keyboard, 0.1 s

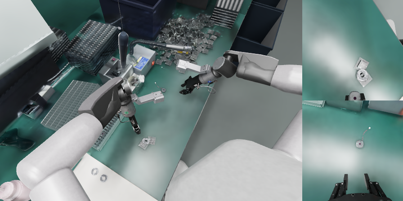R 164 781 493, -48 86 14, 29 0 96, 34. L -65 792 276, 16 96 -21, 37 -25 -89, 24. Camera 879, 0 88 48, 100 0 0

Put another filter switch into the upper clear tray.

L> a9 r2 w3 i1 e4 x11
